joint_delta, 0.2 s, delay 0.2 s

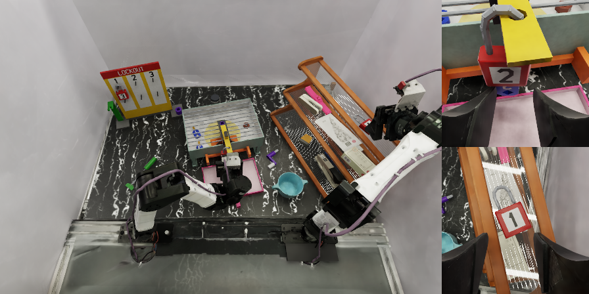R joints -53 80 103 -76 -46 -48, 256 -470 344, 82 10 -57, 17 -98 6, 58. L joints -72 110 46 38 -74 -26, 268 -8 82, 99 6 -12, 6 -100 1, 45. Camera -192 2 962, 51 2 -86, 1 -100 -2

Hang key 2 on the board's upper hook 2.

R500500500500500500501 L518517487545519539501
